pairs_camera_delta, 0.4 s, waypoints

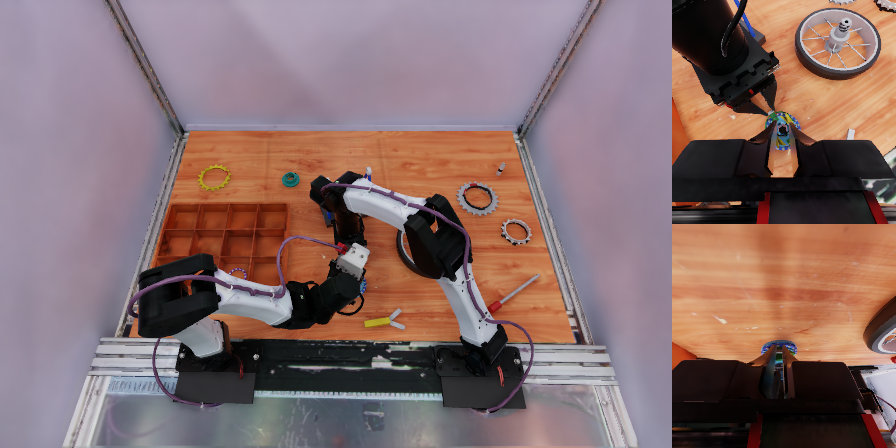R 40 97 995, 8 59 80, 99 -10 -3, 11. L 45 127 938, 47 -44 77, 85 45 -26, 20. Camera 936, -2 -51 -86

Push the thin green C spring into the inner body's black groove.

R: position x=+0 y=+7 z=+11 rotation rx=-1.0 ry=+0.7 rz=+0.2 grip=-11 | L: position x=-1 y=-1 z=+2 rotation rx=-0.3 ry=-0.1 rz=-0.6 grip=-20
